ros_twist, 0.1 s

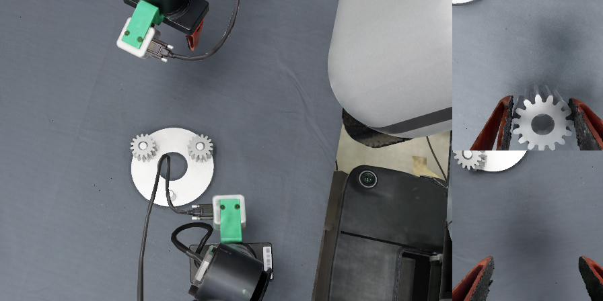R 378 -185 170, 1 4 -100, 95 -30 0, 64. L 232 108 65, 5 -24 -97, -97 -23 1, 42. Camera 219 203 831, 7 -32 -95, -98 -20 0

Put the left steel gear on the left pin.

right_twist: {linear: {x: 0.000, y: 0.000, z: 0.000}, angular: {x: 0.00, y: 0.00, z: 0.00}}
right_gripper: {position: 0.064}
left_twist: {linear: {x: 0.009, y: -0.005, z: -0.006}, angular: {x: 0.02, y: 0.01, z: 0.03}}
left_gripper: {position: 0.030}
